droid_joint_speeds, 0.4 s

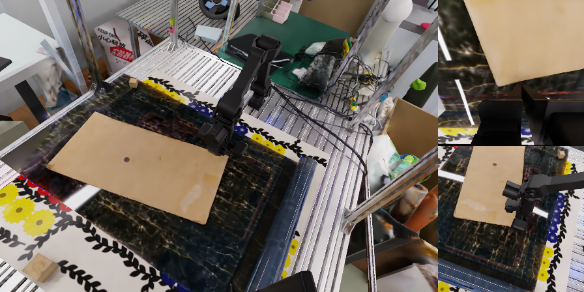R joints 0 114 74 -52 0 0, 346 -1 16, -3 0 -100, 0 -100 0, 0. Camera 891 190 797, -57 -21 -79, -50 86 13

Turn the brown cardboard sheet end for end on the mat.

[0.07, 0.15, 0.22, -0.04, 0.01, 0.00, 1.00]
